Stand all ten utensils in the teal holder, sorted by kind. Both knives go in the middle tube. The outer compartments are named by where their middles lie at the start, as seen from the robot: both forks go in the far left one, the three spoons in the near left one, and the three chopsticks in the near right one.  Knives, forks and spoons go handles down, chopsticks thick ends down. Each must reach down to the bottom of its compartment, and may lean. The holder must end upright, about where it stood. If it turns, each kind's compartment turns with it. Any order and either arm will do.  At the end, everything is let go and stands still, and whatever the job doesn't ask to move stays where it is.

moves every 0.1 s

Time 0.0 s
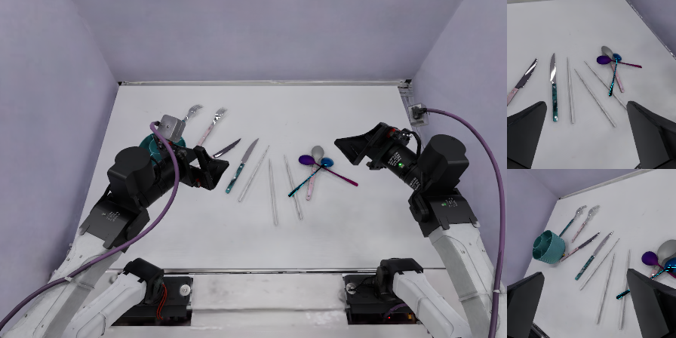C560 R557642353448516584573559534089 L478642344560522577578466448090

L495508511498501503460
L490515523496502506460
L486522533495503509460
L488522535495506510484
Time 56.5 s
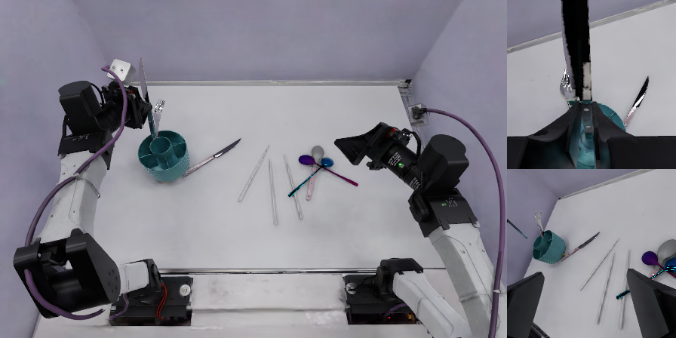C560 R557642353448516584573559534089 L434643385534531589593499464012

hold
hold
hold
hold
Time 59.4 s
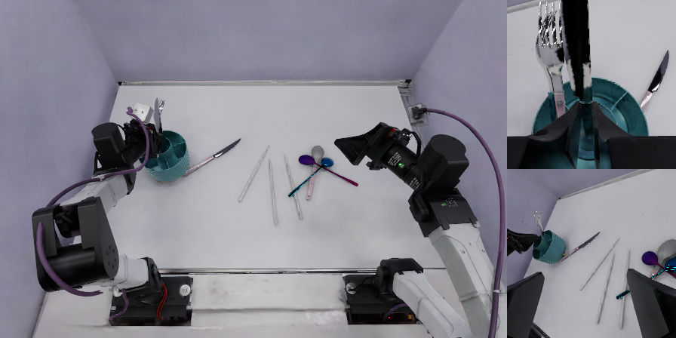C560 R557642353448516584573559534089 L434676385534533588594498465012

L497504498
L498503498
hold
hold
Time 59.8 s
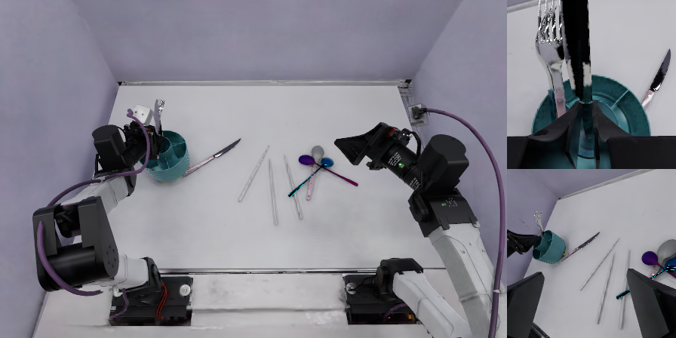C560 R557642353448516584573559534089 L433677384533532589594499465012

hold
hold
L502501499
L502501499
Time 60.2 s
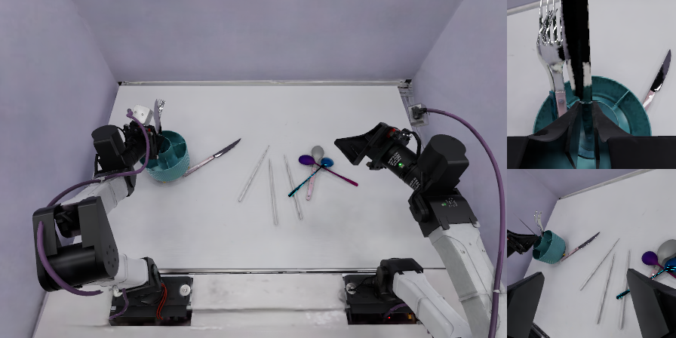C560 R557642353448516584573559534089 L433677384533532589594500465012

hold
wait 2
L501501500500500500525
L500501500500500500525
L500501500500499500523
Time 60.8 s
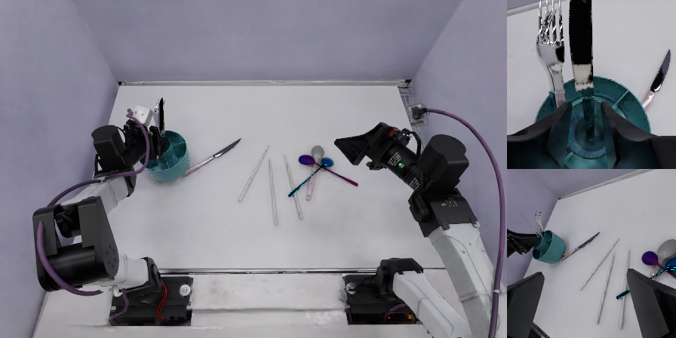C560 R557642353448516584573559534089 L434677385534531589594500465035

hold
hold
hold
hold
L501489492497500501500
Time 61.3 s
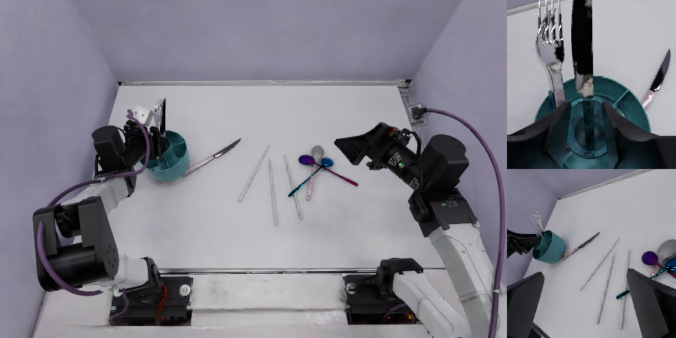C560 R557642353448516584573559534089 L434677384534531589593500465036

L503478484495501503500
L515476481488504508500
L526474483485507513500
L535483487480509516500
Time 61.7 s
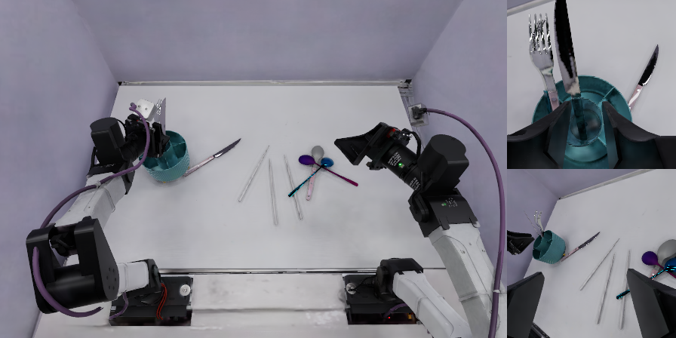C560 R557642353448516584573559534089 L439669381536539585592503460036

L538501483475509517500
L532514480471507518500
L528519482470506519500
L524523485471506520500
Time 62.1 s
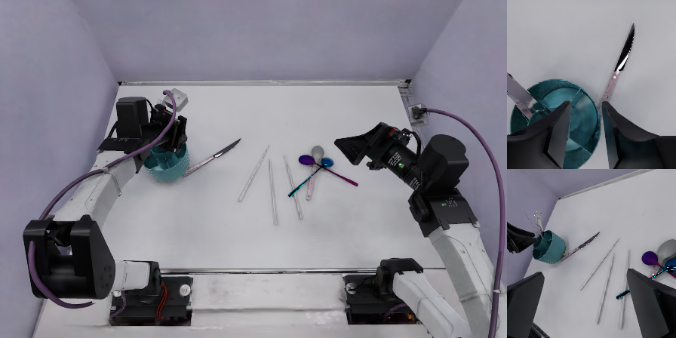C560 R557642353448516584573559534089 L452669379537561570586507449036

L520524487472506520500
L516526489473507521500
L514526492474507521500
L512528495474508520500
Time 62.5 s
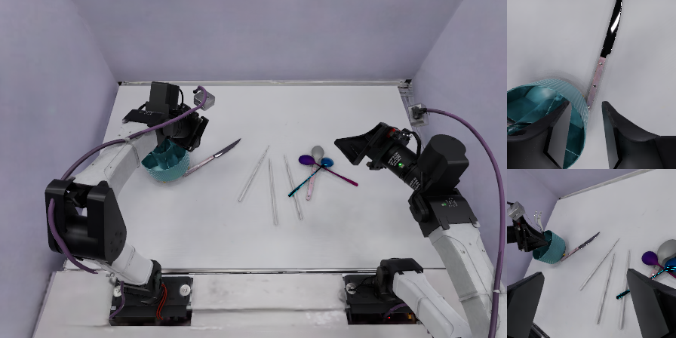C560 R557642353448516584573559534089 L459677380531579553581508441036

L511528495475508520500
L509529496475509520500
L508529496475509520500
L506528496476510519500
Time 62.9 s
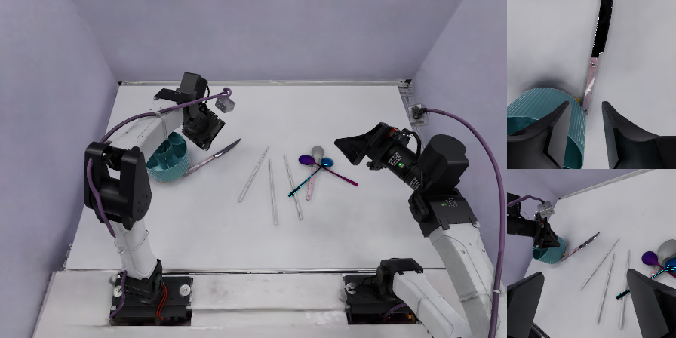C560 R557642353448516584573559534089 L466689384519594529573506432036

L504525495478509518500
L500520492480508516500
L499513490483507513500
L498507490486506511500
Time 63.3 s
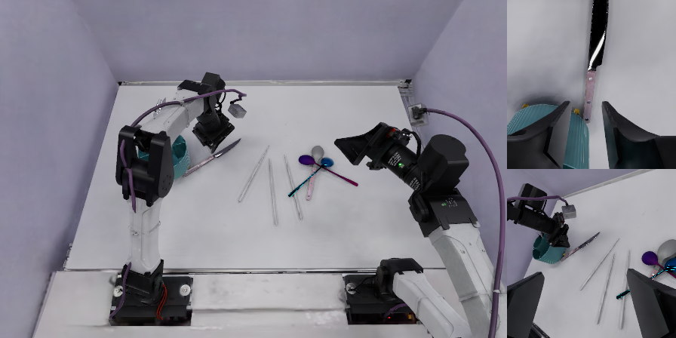C560 R557642353448516584573559534089 L468698386510598514569504427036

L497504489488505510500
L498502490489505509500
L498501490490505508500
L498501490490504507500
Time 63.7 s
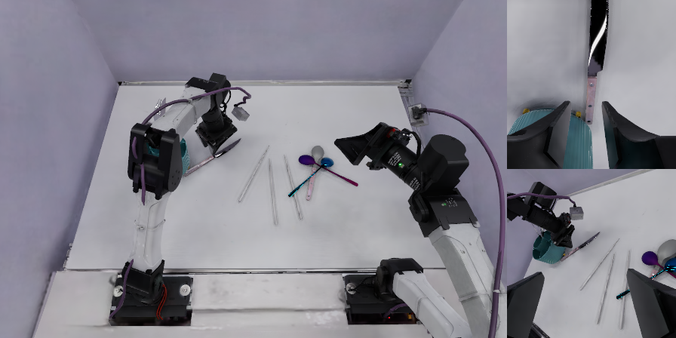C560 R557642353448516584573559534089 L468701387505600507566502425036

L498501490490504507500
L499500490491504507500
L499498489492504506500
L498495487493504505500
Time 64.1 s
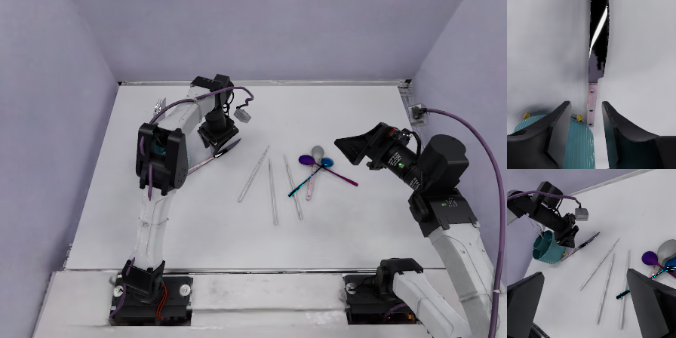C560 R557642353448516584573559534089 L469704388501600502565501424036

L497493487495503504500
L497491490496502504500
L497492490496502504500
L497492490496502504500
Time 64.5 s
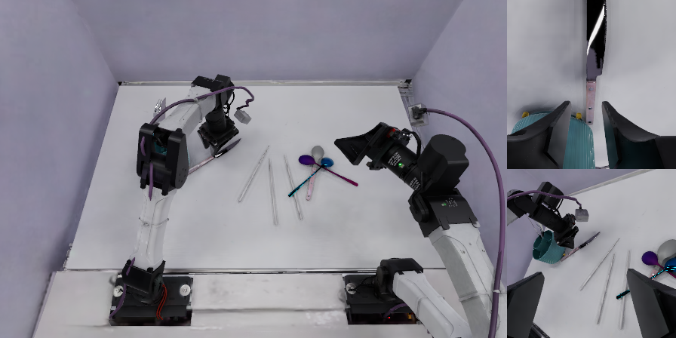C560 R557642353448516584573559534089 L469703387500600501564501423036

L498493491496502503500
L498496492496502502500
L498498494497501502500
L498501496
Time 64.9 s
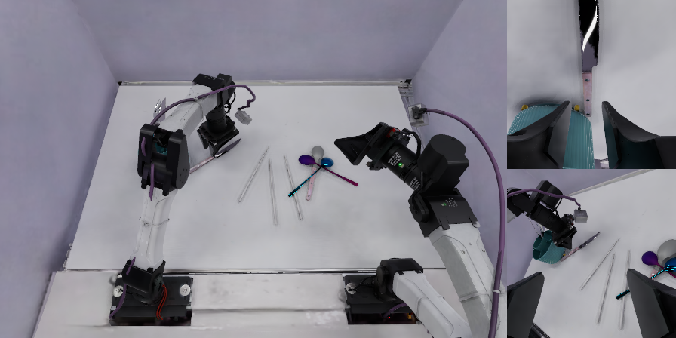C560 R557642353448516584573559534089 L468701386498600499563500422036

L499502498
hold
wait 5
L501509502
L501516502501501499500
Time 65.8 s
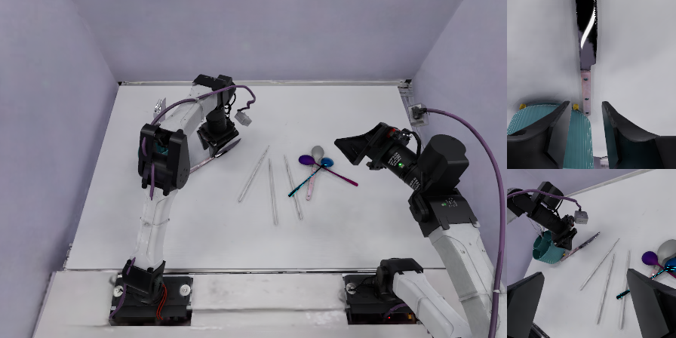C560 R557642353448516584573559534089 L468702385497600498563500422036

L501522502
L501521500
L501518501500502499500
L501516502
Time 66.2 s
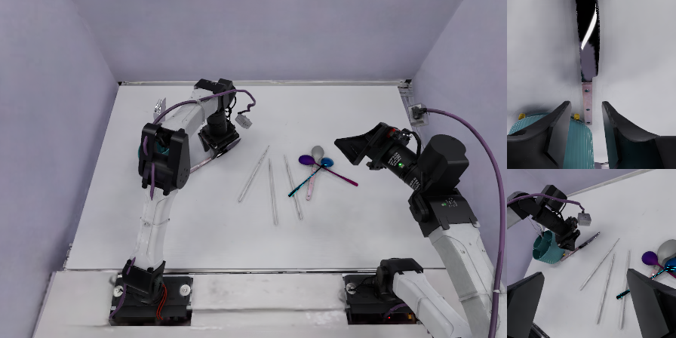C560 R557642353448516584573559534089 L468706386498600498562500422036

L501518500
L500519498
L500518498
L500517498499502500500
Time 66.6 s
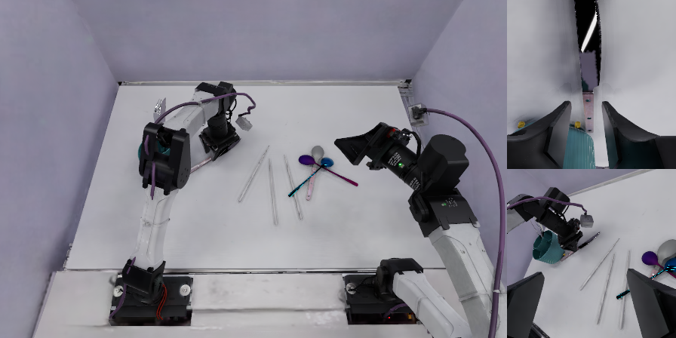C560 R557642353448516584573559534089 L468709386498600499561500421036

L500516498
L500514498
L500512497
L500509498
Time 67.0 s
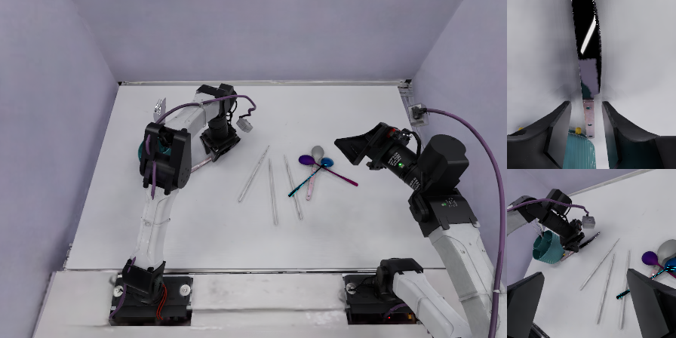C560 R557642353448516584573559534089 L469711386498600499561500420036

L500508497
L499507497
L499507497
L499507497
L500505498
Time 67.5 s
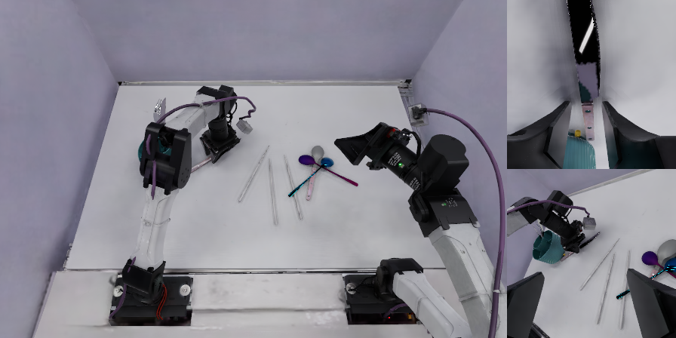C560 R557642353448516584573559534089 L468712386498600498560500420036

L500503499
L500503499
L499503499
L499503499
L500503499
L500503499
L499503499
L499503499
L499503499
L500503499
L500503499500500500464
L499503499500500500464
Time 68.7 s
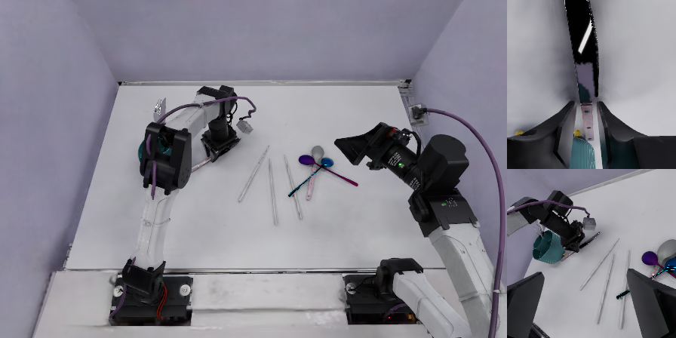C560 R557642353448516584573559534089 L468712386498600498560500420025

L499503500500500500476
L499500501500500500490
L499500500500500500490
L499500501500500500490
L499500500
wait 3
L509497491
L519495482
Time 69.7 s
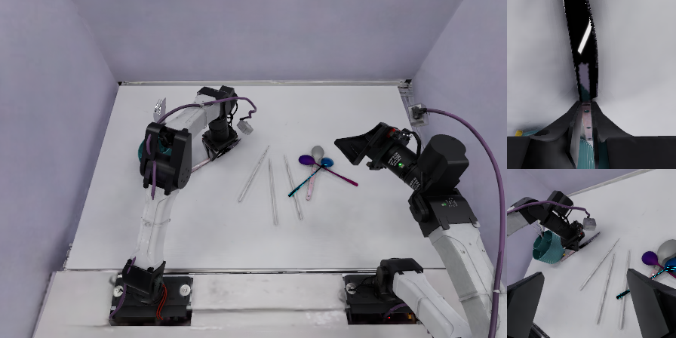C560 R557642353448516584573559534089 L469712385497600499559501420011

L521482479500499499490
L523470477
L512458480505494495490
L499447480511491491490
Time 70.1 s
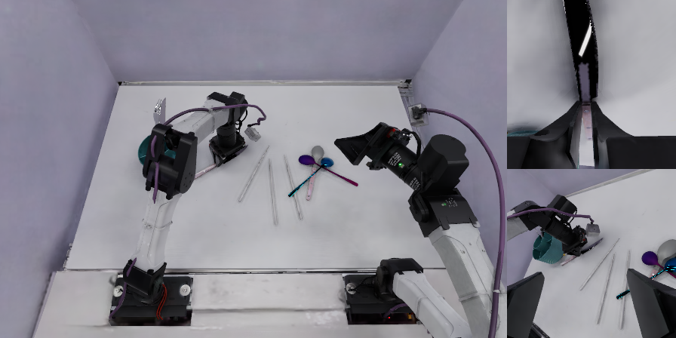C560 R557642353448516584573559534089 L473711378495600497558500418011

L487439482518487488490
L486435493526486484490
L487440502530485482490
L486450504530485482490
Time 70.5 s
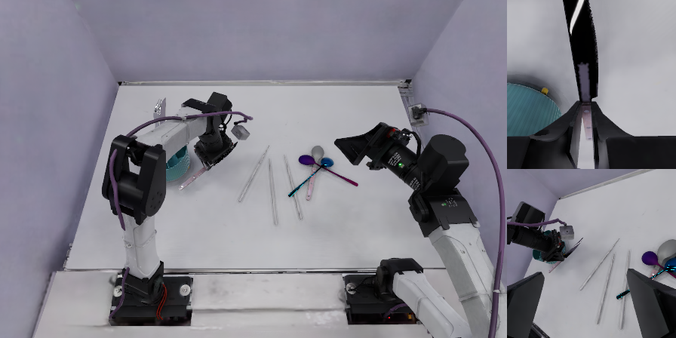C560 R557642353448516584573559534089 L467698369504599513565507425011

L487455504529485482490
L488456504529485482490
L489453505529486482490
L488450506530486481490
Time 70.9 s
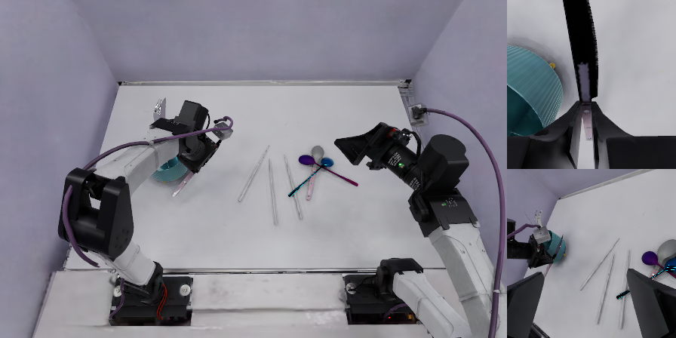C560 R557642353448516584573559534089 L460690364512593535575514435011

L487449506530486481490
L486449505530486481490
L485449505530487482490
L485448506530487482490
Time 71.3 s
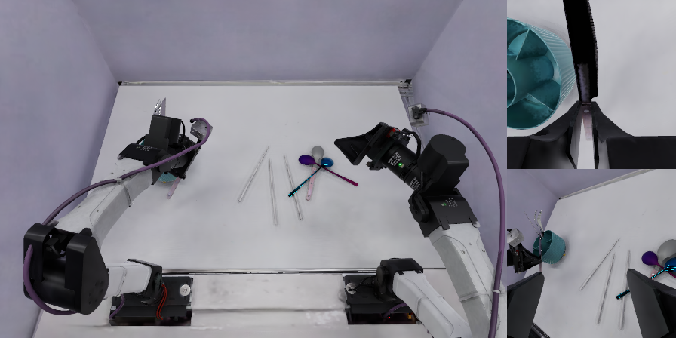C560 R557642353448516584573559534089 L453681360518580557584518449011

L483445507530488482490
L481443508530488482490
L479441509529489482490
L479441510528490483490
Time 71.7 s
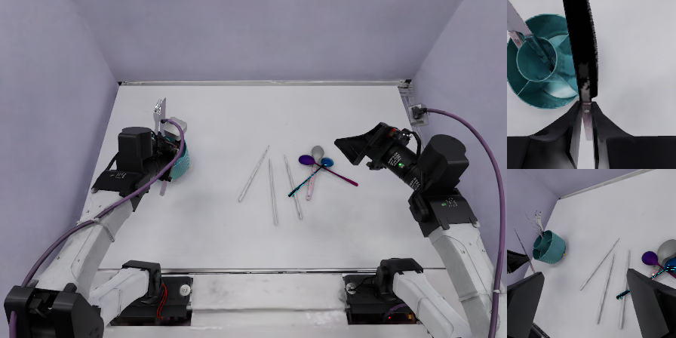C560 R557642353448516584573559534089 L444671359518563576592517465011

L479441513527492484490
L479442515525493486490
L479442518523495487490
L480442520522496489490
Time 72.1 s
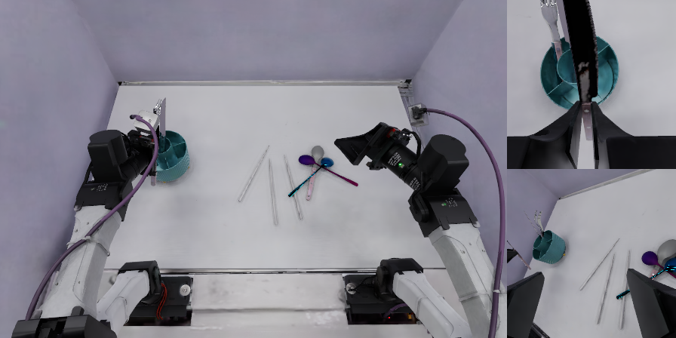C560 R557642353448516584573559534089 L436663361515550586596512476011

L481441525520498490490
L482437529520499492490
L486433536520500493490
L489429540521499494490
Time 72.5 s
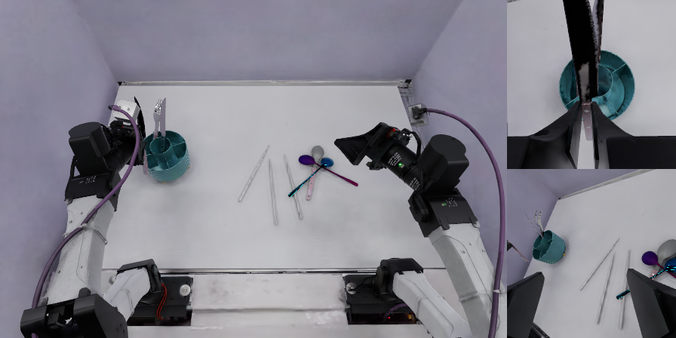C560 R557642353448516584573559534089 L428656368513542590598506483011

L502434540521500495490
L510441537519500496490
L515448532517499496490
L511451524516499497490
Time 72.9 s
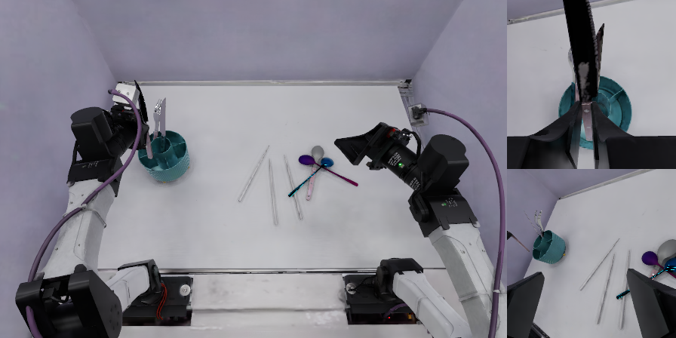C560 R557642353448516584573559534089 L431652375516537592598504481011

L507452520515497498490
L505455517515496499490
L508456516514497499490
L508457516513497499490
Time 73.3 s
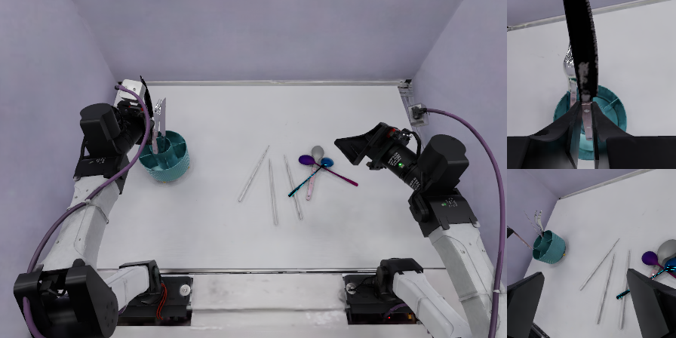C560 R557642353448516584573559534089 L434651378516534592598504481011

L505458515513497498490
L504458515513497498490
L505457514513497498490
L506457514513498498490
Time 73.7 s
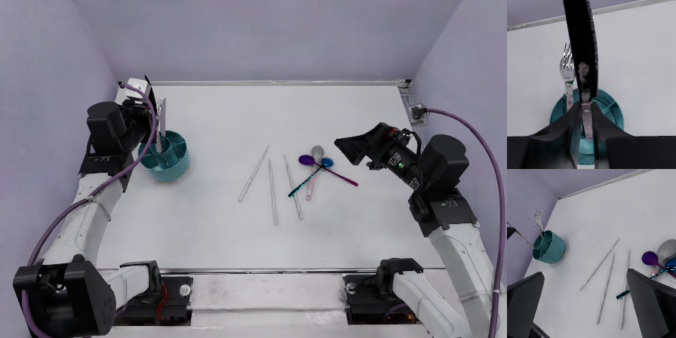C560 R557642353448516584573559534089 L436652380515535592598504482011

L504457513513498498490
L501456512514498498490
L499456511514497498490
L499456510513498498490
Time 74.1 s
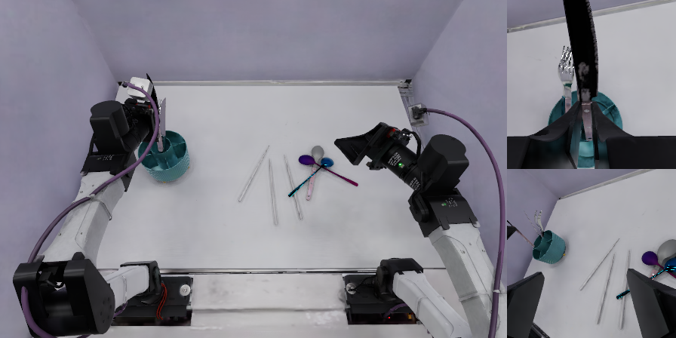C560 R557642353448516584573559534089 L437652381515534593598504482011

L499457509513498498490
L500458509512498498490
L500461508512499498490
L500471505509499499490
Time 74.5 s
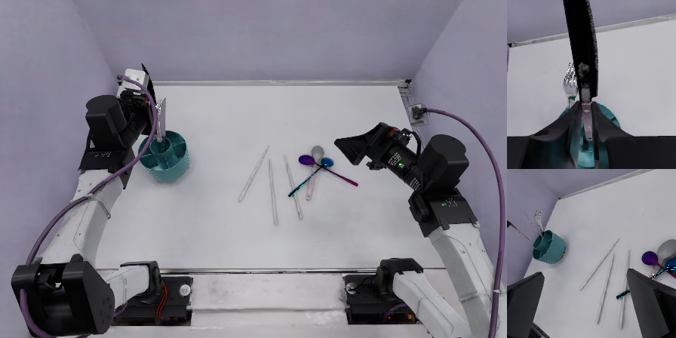C560 R557642353448516584573559534089 L437645383514528595599504484011

L500485501505500499490
L500495498
L500497498
L500499498
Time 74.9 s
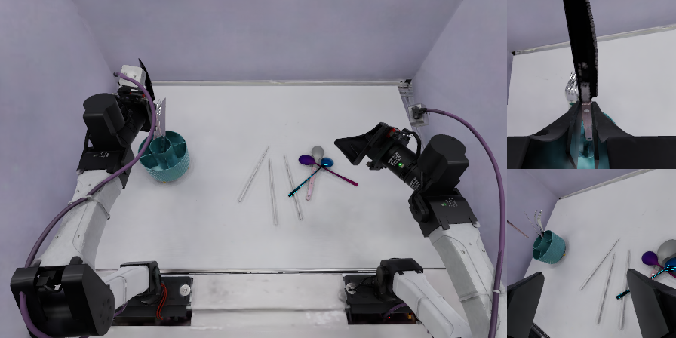C560 R557642353448516584573559534089 L437641384514523596599504485011

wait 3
L500502499
L499502499
L499502499
L499502499
L499502499
L499502500
L500517499
L500532498
L501536498
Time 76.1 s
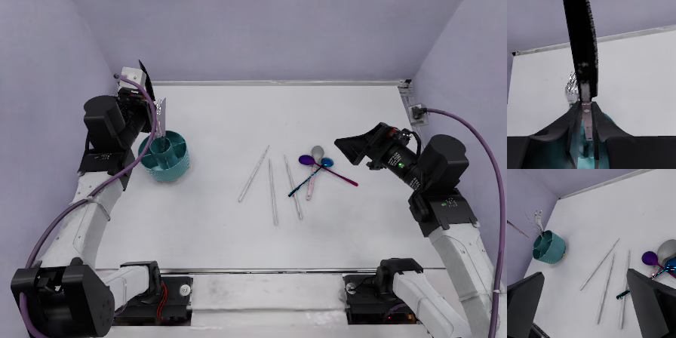C560 R557642353448516584573559534089 L437644383514523596599504485011

L500547498
L501546499
L500539501
L500543501
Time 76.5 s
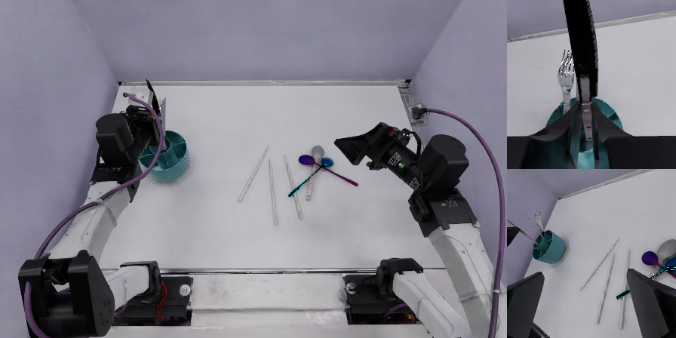C560 R557642353448516584573559534089 L437656382514524596599504485011

L500540502
L500540501
L500531500
L500526501501499501490
